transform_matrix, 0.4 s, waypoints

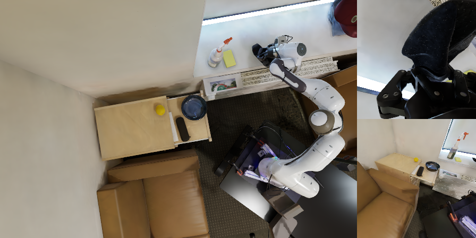R 503 -615 104, 43 -4 -90, 10 100 1, 63. Camera 624 148 1579, 5 -4 -100, -81 -58 -2
matrix: -0.895 0.097 0.435 0.503 0.090 0.995 -0.037 -0.615 -0.436 0.006 -0.900 0.104; gripper: 0.063

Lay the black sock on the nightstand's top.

matrix: -0.894 0.098 0.437 0.506 0.090 0.995 -0.040 -0.610 -0.439 0.004 -0.899 0.112; gripper: 0.023
